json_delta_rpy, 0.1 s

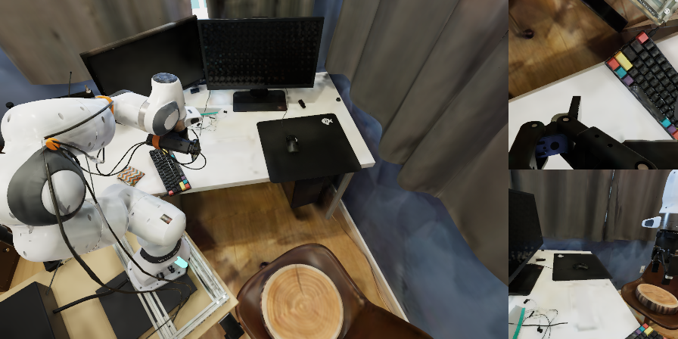R 220 214 233, -8 0 -100, -61 79 5, 88. Camera 26 -446 1039, 37 44 -81, 77 -64 0

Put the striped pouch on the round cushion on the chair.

{"arm": {"position": {"x": -14.6, "y": 20.3, "z": -10.8}, "rotation": {"roll": 0.1, "pitch": -0.8, "yaw": 5.9}}}
